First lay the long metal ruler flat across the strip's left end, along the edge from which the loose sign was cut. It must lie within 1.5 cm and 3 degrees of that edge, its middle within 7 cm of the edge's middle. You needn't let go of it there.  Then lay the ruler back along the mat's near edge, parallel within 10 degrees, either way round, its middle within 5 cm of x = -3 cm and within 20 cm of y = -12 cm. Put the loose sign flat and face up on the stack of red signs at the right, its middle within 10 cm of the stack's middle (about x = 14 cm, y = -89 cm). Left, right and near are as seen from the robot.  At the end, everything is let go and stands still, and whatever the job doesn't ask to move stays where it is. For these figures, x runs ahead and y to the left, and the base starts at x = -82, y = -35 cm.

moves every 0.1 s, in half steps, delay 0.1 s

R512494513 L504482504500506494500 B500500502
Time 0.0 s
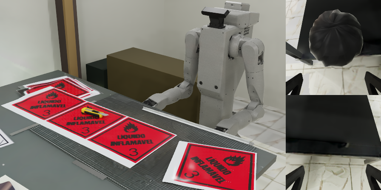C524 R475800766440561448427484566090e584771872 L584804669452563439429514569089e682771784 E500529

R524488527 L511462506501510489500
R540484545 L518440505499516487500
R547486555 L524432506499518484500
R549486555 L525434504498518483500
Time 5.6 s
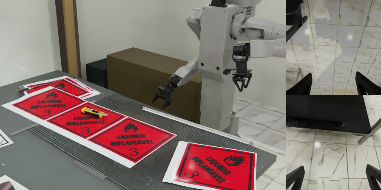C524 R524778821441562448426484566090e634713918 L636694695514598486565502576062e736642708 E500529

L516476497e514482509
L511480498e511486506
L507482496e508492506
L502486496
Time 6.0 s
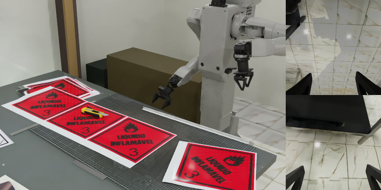C524 R524778821441562448426484566090e634713918 L638693695516598487565499576062e737639709 E500529

L499488496
L496492496
L497496497
hold
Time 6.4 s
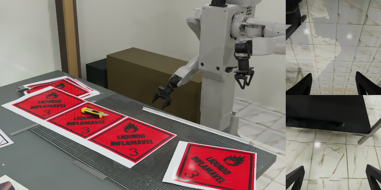C524 R524778821441562448426484566090e634713918 L638691695515598486565500576062e738638709 E500529

hold
B505499499
B509498499
B514497499
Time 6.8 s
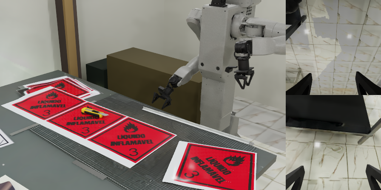C524 R524778820441562448426484566090e634713918 L638691695515598487566500576062e738638708 E500529

B517496499
B519495499
B519494499
B519494499
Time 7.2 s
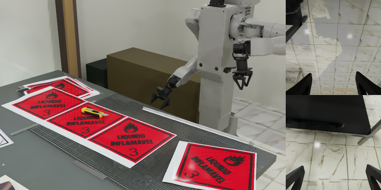C524 R521778818441562448426484566090e631713916 L635691692515598486566500575062e735638706 E500529

B519494499
B519494499
B519494498
B519494499
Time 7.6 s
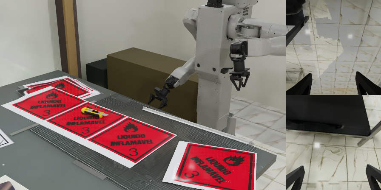C524 R517778815440562449427484566090e627713913 L631690689515598486566500575062e730638703 E500529

B519494499
B519494499
B519494499
B519494498
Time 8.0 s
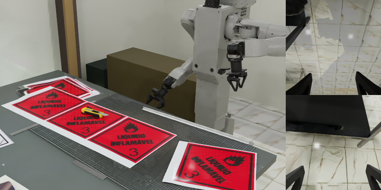C524 R513778813440562449427484566090e623713910 L626690687515598486566500575062e726638700 E500529

B519494498
B519494499
B518494499
B518494499
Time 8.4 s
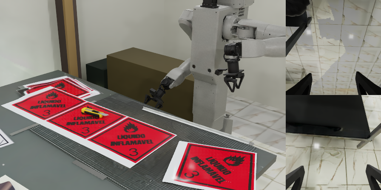C524 R509778811440562449427484566090e619713908 L622690684515598486566500575062e721638697 E500529

B518494499
B519494499
B519494499
B519494499
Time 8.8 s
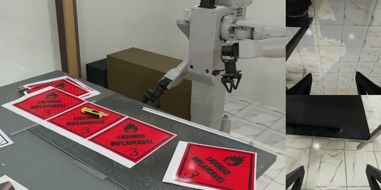C524 R505778808440562449427484567090e615713905 L617690681515598486566500575062e717638694 E500529

B519494498
B519494498
B519494499
B519494499
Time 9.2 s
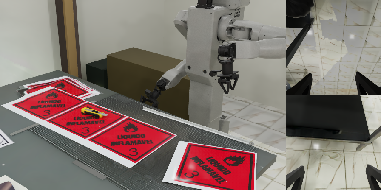C524 R500778806440562449427484567090e611713902 L613691679515598486567500575062e713638691 E500529

B519494499
B519494499
B519494499
B519494498
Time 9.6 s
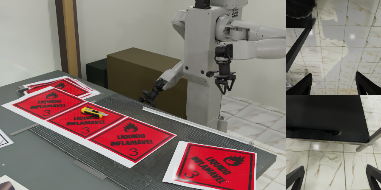C524 R496778803440562449427484567090e607713900 L608691676515598486567500574062e708638688 E500529

B519495499
B519495499
B518495499
B518494499
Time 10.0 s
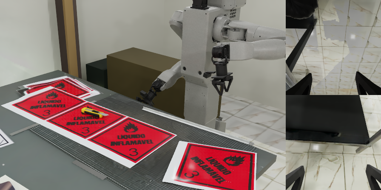C524 R492778801440562449427484567090e604713897 L604691673515598486567500574062e704638685 E500529

B518494498
B519494498
B519494499
B519494499
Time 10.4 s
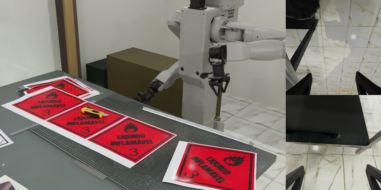C524 R488778799440562450428484567090e600713894 L600691671515598486567500574062e700638683 E500529

B519494499
B519494499
B519494499
B519494499
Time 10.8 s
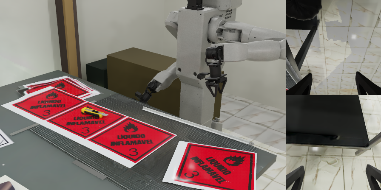C524 R484778796440562450428484567090e596713892 L595691668515598486567500574062e695638680 E500529

B519494499
B519494498
B519494498
B519494499
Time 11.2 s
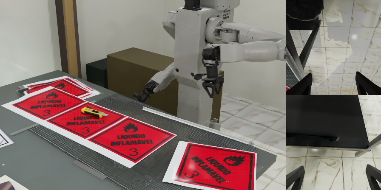C524 R480778794439562450428484568090e592713889 L591691665515598486567500574062e691638677 E500529

B519494499
B519494499
B519494499
B519494499
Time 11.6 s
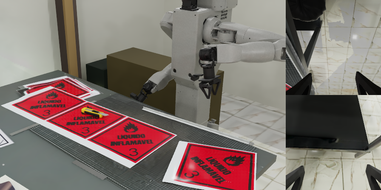C524 R476778791439562450428484568090e588713886 L586691663515598486568500574062e686638674 E500529

B519494499
B518494498
B518494498
B518494498
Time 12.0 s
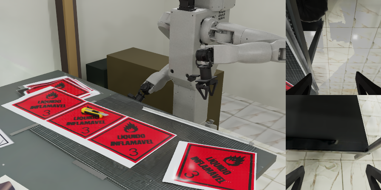C524 R471778789439562450428484568090e584713884 L582691660515598486568500573062e682638671 E500529

B519495499
B519495499
B519494499
B519494499
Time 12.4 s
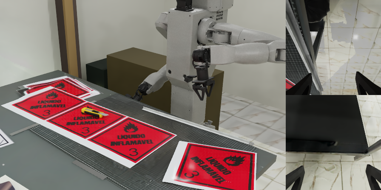C524 R467778787439562450428484568090e580713881 L577691657515598486568500573062e677638668 E500529

B519494499
B519494499
B519494499
B519494499
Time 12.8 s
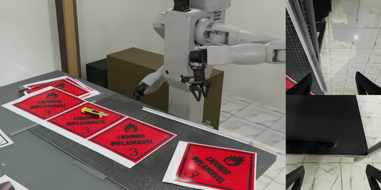C524 R463778784439562450429484568090e576713879 L573691655515598486568500573062e673638666 E500529

B519494499
B519494498
B519494498
B519494499
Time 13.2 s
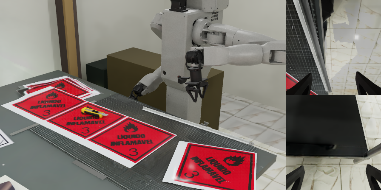C524 R459778782439562451429484568090e572713876 L568691652515598486568500573062e668638663 E500529

B519494499
B519494499
B519494499
B519494499
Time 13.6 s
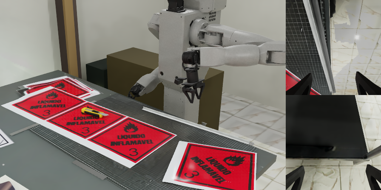C524 R455778780439562451429484569090e568713873 L564691650515598486568500573062e664638660 E500529

B518495499
B518495498
B518494498
B514495499
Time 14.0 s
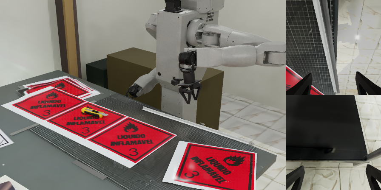C524 R451778778439562451429484569090e565713871 L560691647515598486569500573062e660638657 E500529

B509496500
B505498500
hold
hold
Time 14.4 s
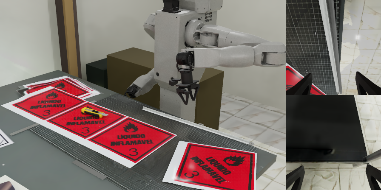C524 R448778776438562451429484569090e562713869 L557691646515598486569500573062e657638656 E501531

E524615
E524615
E513572
E501516
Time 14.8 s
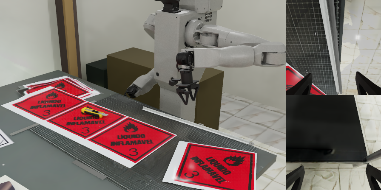C524 R448778776438562451429484569090e562713869 L557691646515598486569500573062e657638656 E505549

hold
hold
L505520496500498500491
L511536491499496498491
L518558488499492498479
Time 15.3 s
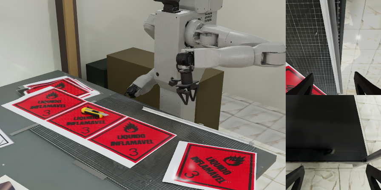C524 R448778776438562451429484569090e562713869 L557692645515598485569500572055e657638656 E505552

L523572484500488500484
L524568483502488499493
L523568484502490499487
L520570484502490499487
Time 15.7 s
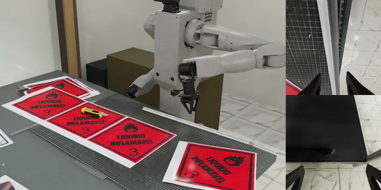C524 R448778776438562451429484569090e562713869 L561704642515598486565501576033e659640657 E505552

L521562488502490499493
L513548494502494499500
L506536498
L502532499
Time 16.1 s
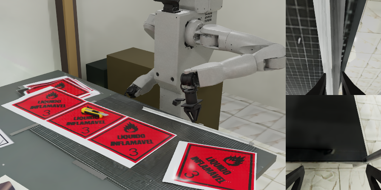C524 R448778776438562451429484569090e562713869 L564715640516598487561500579022e660641658 E505552

L500532500
L501524502502500499478
L500512503502500499478
L500508500500500500491
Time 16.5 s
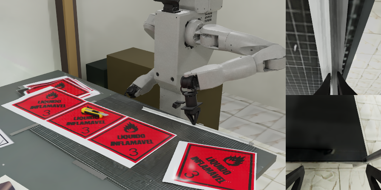C524 R448778776438562451429484569090e562713869 L563718640516598487561501579006e660642658 E505552

L501508502
L501508502
L501508502
L501496502
L501484502
L501462502
L500442497
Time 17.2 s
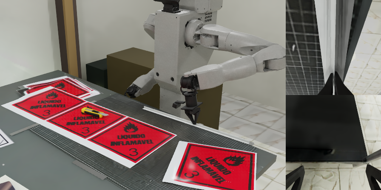C524 R448778776438562451429484569090e562713869 L564718640517598488561499579003e660642658 E505552

L494440489
L493452488494498502498
L498476494
L497486497
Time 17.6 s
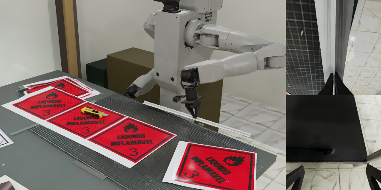C524 R448778776438562451429484569090e562713869 L564709641518598488561499580003e661640659 E505552

L496490495
L496492495
L496492495
L496490495
L499494496
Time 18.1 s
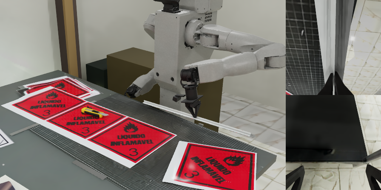C524 R448778776438562451429484569090e562713869 L564708641518598488561499580003e661640658 E505552

hold
hold
hold
L489502486500512500498
L477502472500524500498
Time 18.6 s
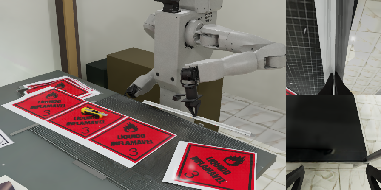C524 R448778776438562451429484569090e562713869 L564708640517598487561499579003e661640658 E505552

L463500458501534502498
L457498450501538502498
L457500450500540500498
L456502453498538501498
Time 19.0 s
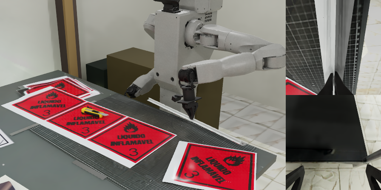C524 R448778776438562451429484569090e562713869 L558707632514598484578499562003e657641656 E505552

L456502453498538501498
L458500452500538500498
L457500450500538500498e470518483
L455502452498538501498e470518483
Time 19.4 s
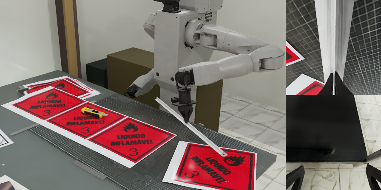C524 R448778776438562451429484569090e562713869 L551707622509598481592499540003e652641652 E505552

L455512449500544500498
L462524456503542497498
L463518458503538497498
L459508453500538500498
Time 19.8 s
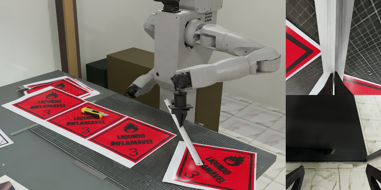C524 R448778776438562451429484569090e562713869 L543708612503598479599499512003e646643649 E505552

L455506452500540500498
L455506454500540500498
L456508453500538500498
L458510455501538502498
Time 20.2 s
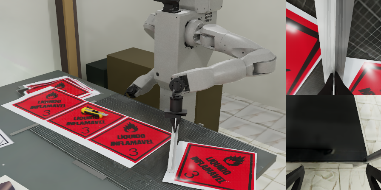C524 R448778776438562451429484569090e562713869 L535708602497598479599499483003e640644646 E505552

L458512455501538502498
L462510456500536500498
L473508473499522498498
L475508479500518500498
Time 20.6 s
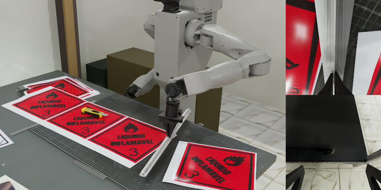C524 R448778776438562451429484569090e562713869 L528710593492598481591500459003e633645643 E505552

L475508479501522502498
L475508476502522499498
L482508481502516499498
L481506487500512500498
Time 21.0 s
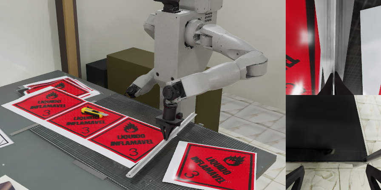C524 R448778776438562451429484569090e562713869 L525711588489598482585500447003e629646642 E505552

L484506490500510500498
L485506491501510502498
L485506491501512502498
L488504489500510500498
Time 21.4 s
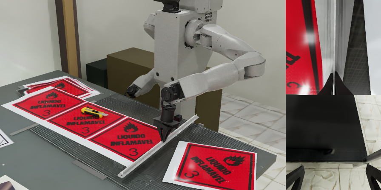C524 R448778776438562451429484569090e562713869 L522712586487598483581501441003e627645641 E505552

L487494485499510498498e478444489
L483482486498508501498e482458491
L481476487497506503498e488472495
L485480491
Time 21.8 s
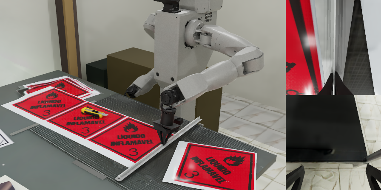C524 R448778776438562451429484569090e562713869 L522714585488598485578500438003e625639640 E505552

L492492496
L498504501
L500506503
L497502503
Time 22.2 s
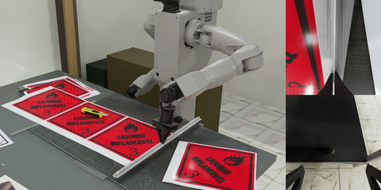C524 R448778776438562451429484569090e562713869 L521711584487598484578500437003e624637640 E505552

hold
hold
hold
hold
